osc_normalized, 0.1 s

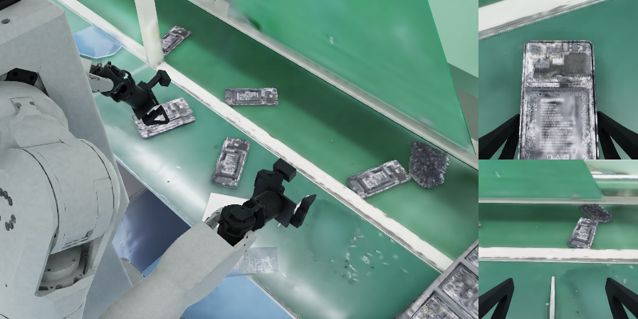R 451 -250 149, 94 0 -34, 0 -100 1, 89. L 451 243 39, 53 -18 -83, -32 -95 0, 75. Camera -64 -564 997, 45 43 -78, 69 -72 0

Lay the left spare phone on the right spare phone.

[0.000, 0.000, 0.000, 0.000, 0.000, 0.000, -0.98, 0.009, 0.000, -0.015, 0.004, -0.006, 0.004, -0.21]
